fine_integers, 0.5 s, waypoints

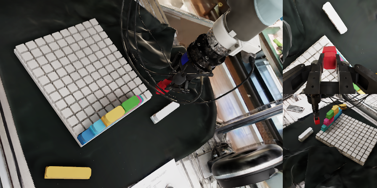R 621 82 196, 0 0 -100, 91 -42 0, 25. Camera 775 -386 768, -21 52 -83, 40 82 41
62074,8204,19581,26496,16842,11,2500

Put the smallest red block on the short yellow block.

64390,-7847,22644,19790,24356,49,0
